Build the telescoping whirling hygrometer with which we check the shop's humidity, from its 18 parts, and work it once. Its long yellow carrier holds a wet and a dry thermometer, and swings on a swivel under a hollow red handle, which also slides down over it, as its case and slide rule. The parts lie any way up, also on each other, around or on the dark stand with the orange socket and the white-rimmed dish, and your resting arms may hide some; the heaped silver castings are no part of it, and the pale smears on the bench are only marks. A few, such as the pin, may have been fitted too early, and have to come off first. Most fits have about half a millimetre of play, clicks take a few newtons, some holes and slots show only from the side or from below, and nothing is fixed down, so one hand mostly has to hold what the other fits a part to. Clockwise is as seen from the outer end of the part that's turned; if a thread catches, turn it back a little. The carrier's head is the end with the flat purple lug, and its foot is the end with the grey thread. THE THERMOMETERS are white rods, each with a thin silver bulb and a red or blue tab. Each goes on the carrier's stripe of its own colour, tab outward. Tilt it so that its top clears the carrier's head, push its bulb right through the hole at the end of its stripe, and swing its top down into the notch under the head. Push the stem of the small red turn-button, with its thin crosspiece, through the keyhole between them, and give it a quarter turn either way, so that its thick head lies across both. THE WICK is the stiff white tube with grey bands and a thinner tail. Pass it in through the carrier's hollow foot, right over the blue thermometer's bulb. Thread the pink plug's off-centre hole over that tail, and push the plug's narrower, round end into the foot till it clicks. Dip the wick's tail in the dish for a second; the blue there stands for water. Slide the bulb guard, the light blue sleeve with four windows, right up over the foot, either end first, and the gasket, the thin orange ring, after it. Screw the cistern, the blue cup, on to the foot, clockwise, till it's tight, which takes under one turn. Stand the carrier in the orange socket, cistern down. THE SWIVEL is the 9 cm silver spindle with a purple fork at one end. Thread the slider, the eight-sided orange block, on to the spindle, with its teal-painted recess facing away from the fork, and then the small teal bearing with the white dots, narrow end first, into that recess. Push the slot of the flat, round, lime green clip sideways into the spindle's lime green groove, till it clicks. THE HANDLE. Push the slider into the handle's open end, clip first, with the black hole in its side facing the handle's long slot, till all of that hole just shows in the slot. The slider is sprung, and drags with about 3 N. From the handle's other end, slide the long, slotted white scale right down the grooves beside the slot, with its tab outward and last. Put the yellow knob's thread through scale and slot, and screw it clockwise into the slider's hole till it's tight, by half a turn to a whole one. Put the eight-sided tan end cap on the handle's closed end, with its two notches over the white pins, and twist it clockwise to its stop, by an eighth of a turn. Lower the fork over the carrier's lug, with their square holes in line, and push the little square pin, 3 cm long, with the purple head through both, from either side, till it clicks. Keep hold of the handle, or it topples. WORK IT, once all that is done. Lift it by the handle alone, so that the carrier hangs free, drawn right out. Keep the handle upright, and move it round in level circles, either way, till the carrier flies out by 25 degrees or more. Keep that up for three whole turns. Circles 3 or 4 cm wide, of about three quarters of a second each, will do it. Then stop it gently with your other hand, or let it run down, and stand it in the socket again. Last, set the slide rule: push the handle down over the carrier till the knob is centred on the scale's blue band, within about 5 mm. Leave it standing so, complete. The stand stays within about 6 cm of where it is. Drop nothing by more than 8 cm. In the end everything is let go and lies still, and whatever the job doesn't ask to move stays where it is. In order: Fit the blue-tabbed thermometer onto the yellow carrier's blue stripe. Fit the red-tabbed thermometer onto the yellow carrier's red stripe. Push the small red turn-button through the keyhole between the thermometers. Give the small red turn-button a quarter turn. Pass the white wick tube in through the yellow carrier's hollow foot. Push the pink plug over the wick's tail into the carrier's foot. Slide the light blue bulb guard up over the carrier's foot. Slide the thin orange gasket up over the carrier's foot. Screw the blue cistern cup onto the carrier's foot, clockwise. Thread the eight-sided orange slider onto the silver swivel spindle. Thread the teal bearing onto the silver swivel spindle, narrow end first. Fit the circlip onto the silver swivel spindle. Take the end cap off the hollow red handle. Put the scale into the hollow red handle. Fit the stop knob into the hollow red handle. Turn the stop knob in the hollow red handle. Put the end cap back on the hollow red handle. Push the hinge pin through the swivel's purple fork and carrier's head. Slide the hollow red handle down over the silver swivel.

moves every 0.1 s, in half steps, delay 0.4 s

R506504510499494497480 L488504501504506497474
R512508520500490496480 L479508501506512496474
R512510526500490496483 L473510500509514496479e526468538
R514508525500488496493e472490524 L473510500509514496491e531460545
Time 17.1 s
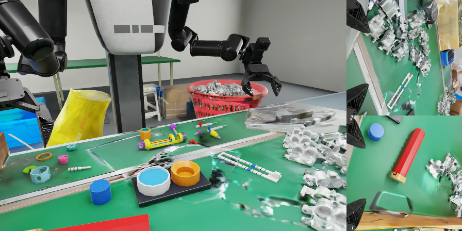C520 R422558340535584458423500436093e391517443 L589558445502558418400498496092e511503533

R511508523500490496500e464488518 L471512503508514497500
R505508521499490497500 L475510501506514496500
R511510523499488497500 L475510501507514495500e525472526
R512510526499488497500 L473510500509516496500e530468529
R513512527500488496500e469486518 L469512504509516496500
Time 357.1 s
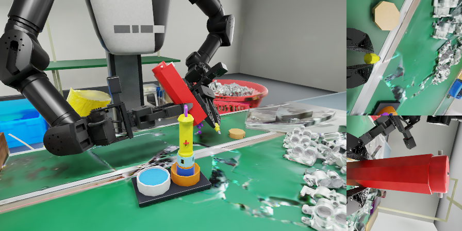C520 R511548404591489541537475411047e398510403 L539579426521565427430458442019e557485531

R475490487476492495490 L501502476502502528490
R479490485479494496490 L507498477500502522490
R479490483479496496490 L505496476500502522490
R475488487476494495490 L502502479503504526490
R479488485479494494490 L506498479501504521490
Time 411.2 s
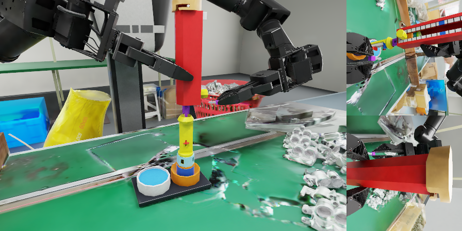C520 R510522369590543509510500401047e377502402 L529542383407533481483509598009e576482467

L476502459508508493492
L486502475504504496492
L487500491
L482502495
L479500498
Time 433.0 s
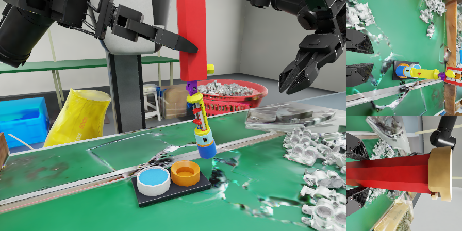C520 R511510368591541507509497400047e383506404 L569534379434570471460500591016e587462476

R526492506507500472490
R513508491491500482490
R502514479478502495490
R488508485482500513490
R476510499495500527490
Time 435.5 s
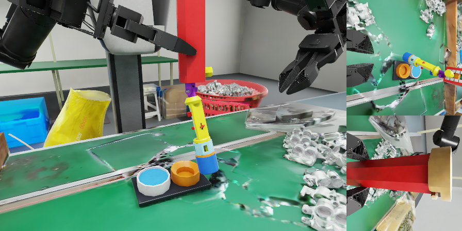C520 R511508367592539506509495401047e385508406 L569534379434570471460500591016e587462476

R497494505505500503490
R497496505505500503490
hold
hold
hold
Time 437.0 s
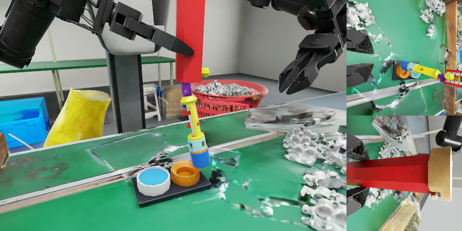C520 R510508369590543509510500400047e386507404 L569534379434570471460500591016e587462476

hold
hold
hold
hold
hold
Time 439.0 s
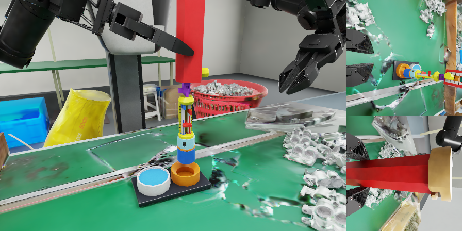C520 R510508369590543509510500400047e386507404 L569534379434570471460500591016e587462476

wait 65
R506500501
R513500502
R515500501
R514500498
R513500497
R512500499
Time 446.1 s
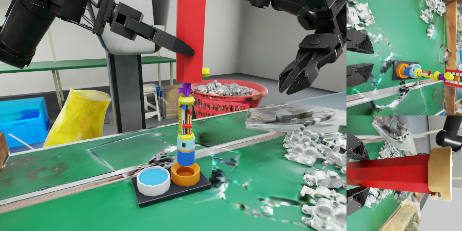C520 R511508369590543509510500400047e387507403 L569534379434570471460500591016e587462476

R510502498
R510502498
R510500498
R509498500
R509500500
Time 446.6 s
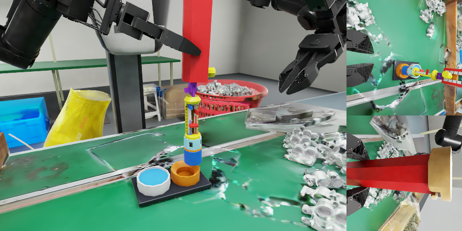C520 R514509369590543509510500401047e389507402 L569534379434570471460500591016e587462476

R510500498
R510500498
R510500498
R509502500
R509502500
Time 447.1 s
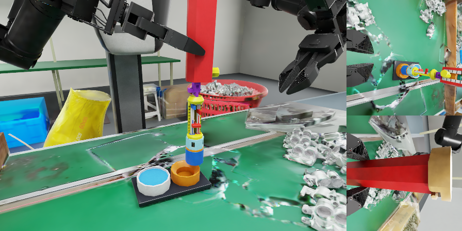C520 R516508369590543509510500401047e391508402 L569534379434570471460500591016e587462476

R507500499
hold
hold
hold
hold
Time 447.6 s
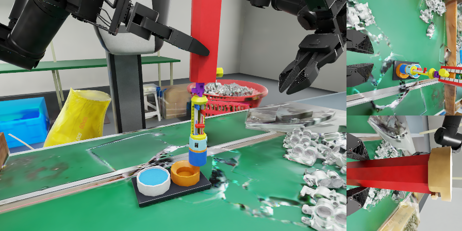C520 R518509369590543509510500401047e393508401 L569534379434570471460500591016e587462476

hold
hold
hold
hold
hold
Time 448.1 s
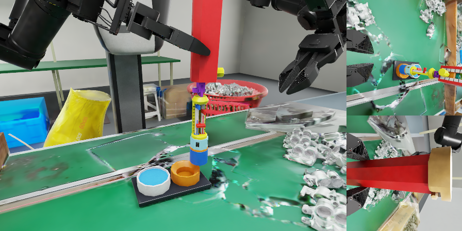C520 R519508369590543509510500400047e393508401 L569534379434570471460500591016e587462476

hold
hold
hold
hold
hold
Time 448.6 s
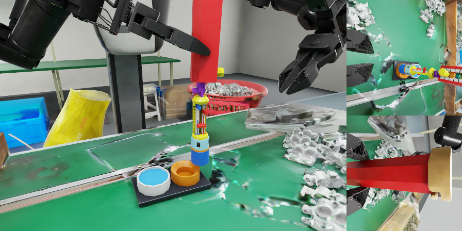C520 R519508369590543509510500400047e393508401 L569534379434570471460500591016e587462476

hold
hold
hold
hold
hold
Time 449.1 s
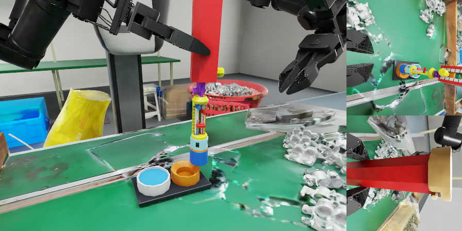C520 R519509369590543509510500400047e393508401 L569534379434570471460500591016e587462476

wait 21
L475486496498504504507
L451472491497510510507
L438462485496514512513
L439464483496514512510
L437462484496514512514
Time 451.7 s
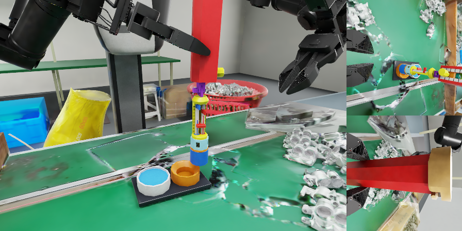C520 R519509369590543509510500400047e393508401 L567533379434569471460500592018e587462475

L438464485496514512510
L438462485496514512514
L438464485496514512510
L438462485496514512514
L437464486496514512510
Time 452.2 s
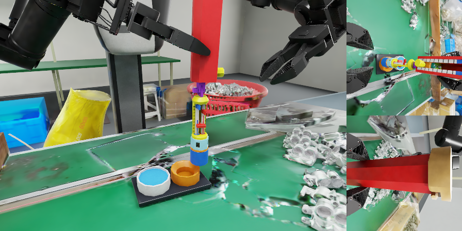C520 R519509369590543509510500400047e393508401 L552524375424561478472499596036e586463471

L462478492496508507507
L468480493497506505510
L464478491499508506508
L460476491498510508506
L477486493497504505500
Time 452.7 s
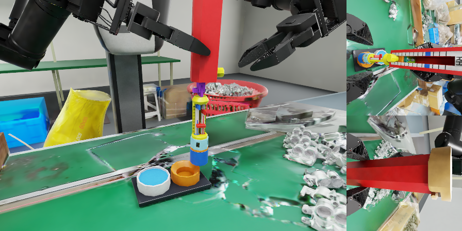C520 R519509369590543509510500400047e393508401 L538516372416553485482499598052e584464466

L485490495498502504509
L482488495498504504508
L479488496498506504506
L484490496
L488490496
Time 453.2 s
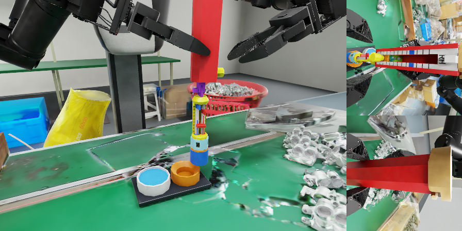C520 R519509369590543509510500400047e393508401 L532512371413549488487500599062e583464462

L488490496499502502500
L490492497
L490492497500502504500
L490492497
L493496496
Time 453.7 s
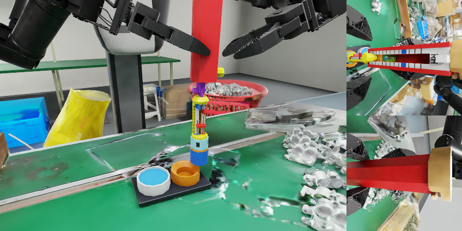C520 R519509369590543509510500400047e393508401 L528510370412547491490501599068e582465461

hold
hold
hold
hold
L487506498
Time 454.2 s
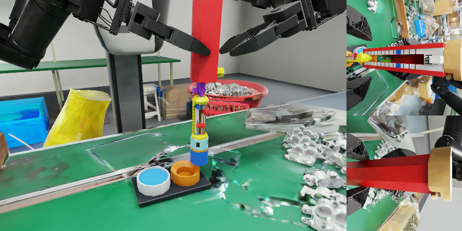C520 R519509369590543509510500400047e393508401 L526509369411546492491500600068e582465460

L476512499
L466518501500504500500
L468520502
L479512501
L483510503
L482512500
L479514503
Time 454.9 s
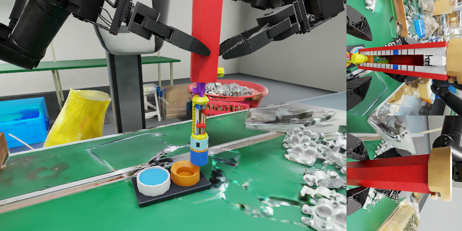C520 R519509369590543509510500400047e393508401 L521511368411545492491501600068e581466459

L487510503
L490508502500500500494
L491508500500500500494
L487510503
L488508501
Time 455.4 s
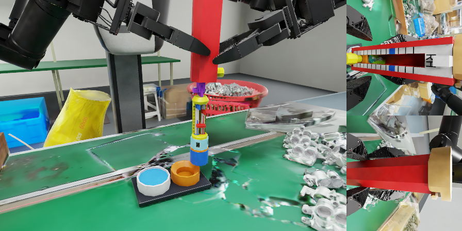C520 R519509369590543509510500400047e393508401 L517513368411545492492501600068e580467458

L487508503
L488508501
L494508504502502501491
L498506504502500501491
L501504503500500500493
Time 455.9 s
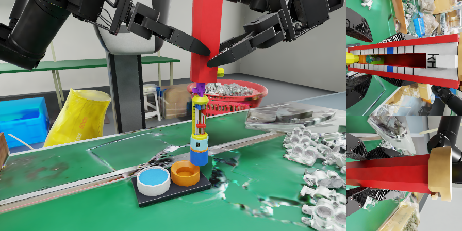C520 R519509369590543509510500400047e393508401 L514514368411545492491501600062e580468458

hold
hold
hold
hold
L500502500500500500478
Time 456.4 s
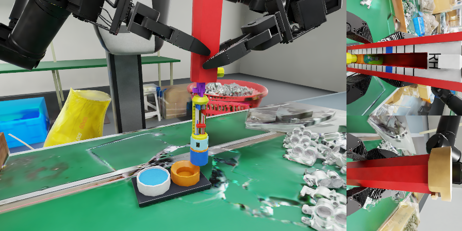C520 R519509369590543509510500400047e393508401 L513515368411545492492501600054e580468457

L500500500500500500478
L500500500500500500483
L500500500500500500485
L500500500500500500485
L500500500500500500485
hold
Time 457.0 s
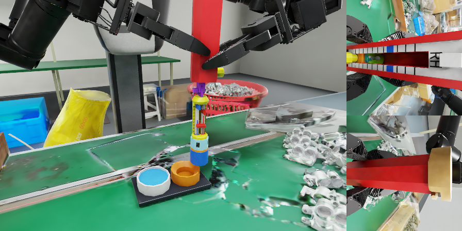C520 R519509369590543509510500400047e393508401 L514515368411545492492501600047e580468457

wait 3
R500500500500500500517
R500500500500500500517
R498502499502500501514
R498506499502500501506 L499494497
R498506499 L499494497
R498504499 L499494497
L499494497
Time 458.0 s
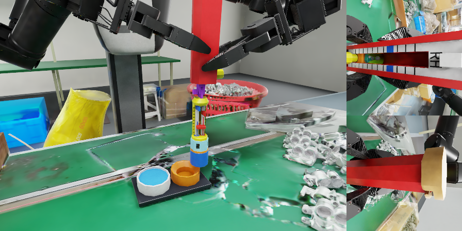C520 R519508369590542509510500401061e394508401 L514516369411545493492500600047e580469457

L501496498
R479488498
R457474496
R437456493
R424448491
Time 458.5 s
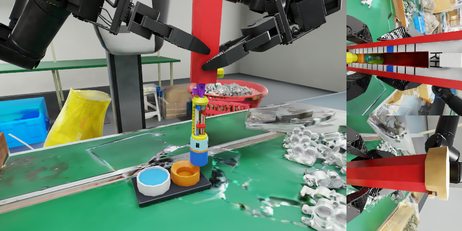C520 R519508369590542509510501401062e392507401 L514516368411545492492500600047e580469457

R419442488
R419444488
R420444489
R419444488
R451466491
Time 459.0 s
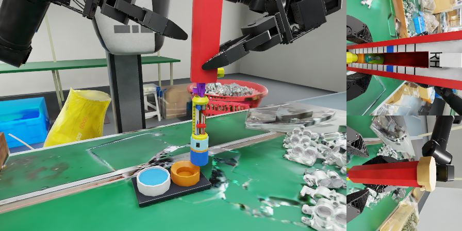C520 R503498368590542510511501401062e385505401 L514515368411545492492501600047e580468457

R486488493
hold
hold
hold
hold
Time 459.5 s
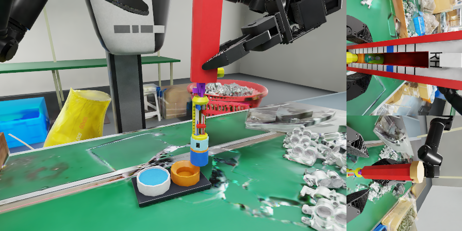C520 R489488366590542509510500400062e377501401 L514515368411545492492501600047e580468457

hold
hold
hold
hold
hold
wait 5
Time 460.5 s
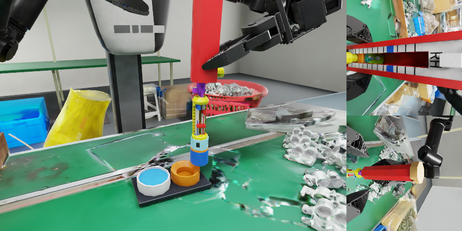C520 R489488366590542509510500401062e377501401 L514515368411545492492501600047e580468457

hold
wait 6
L470500505
L442500513
L461500543
L497504568
